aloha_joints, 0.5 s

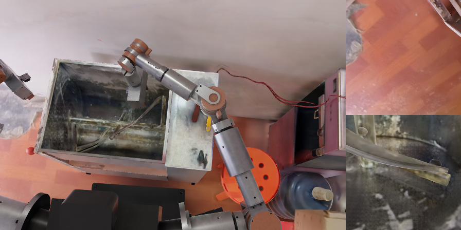R joints 6 102 -6 -34 97 95 -30, 466 -30 35, -2 -11 -99, 100 -3 -1, 65. L joints -127 -58 110 -115 -55 130 -10, 464 456 30, 0 0 -100, -68 -73 0, 72. Camera 34 -179 1265, 28 2 -96, 7 -100 0
[-2.212, -1.009, 1.916, -1.999, -0.957, 2.265, -0.174, 1.00, 0.102, 1.788, -0.101, -0.599, 1.700, 1.664, -0.519, 0.90]

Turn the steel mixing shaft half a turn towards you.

[-2.212, -1.009, 1.916, -1.999, -0.957, 2.265, -0.174, 1.00, 0.107, 1.805, -0.125, -0.576, 1.711, 1.650, -0.524, 0.80]
